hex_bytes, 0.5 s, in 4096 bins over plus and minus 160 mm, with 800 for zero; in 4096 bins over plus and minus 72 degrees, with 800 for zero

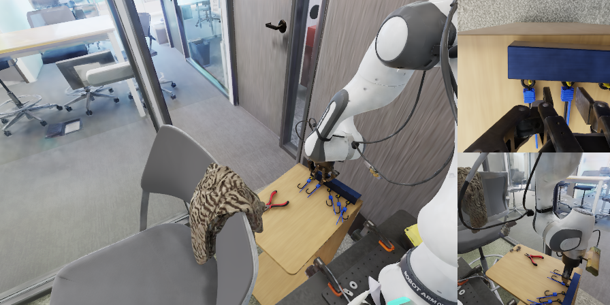R 327 782 647, -4 100 0, 64 3 -77, 32. Camera 840, -6 67 74, 100 9 0

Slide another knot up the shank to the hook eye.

786AC98147FA8005EAA3C
